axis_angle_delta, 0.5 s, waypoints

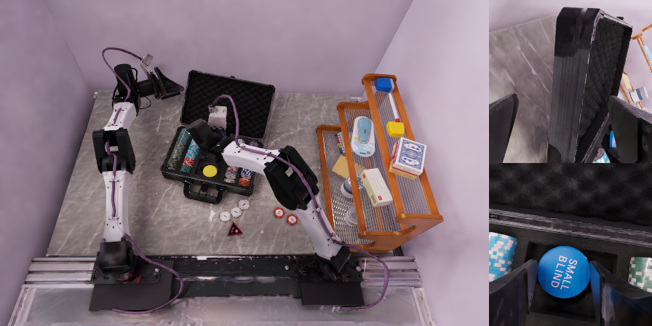R 452 53 73, 86 -5 -51, -7 -100 -1, 49. L 647 206 124, 48 -88 -7, -52 -34 78, 86. Camera -187 -1 951, 52 -4 -85, -1 -100 4

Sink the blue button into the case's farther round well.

right position: -0.1 -0.3 -1.7; rotation: -0.26 -0.39 -0.88 1.9; gripper: 3.8
left position: 0.0 0.0 0.0; rotation: -0.05 0.98 -0.17 0.1; gripper: 8.6
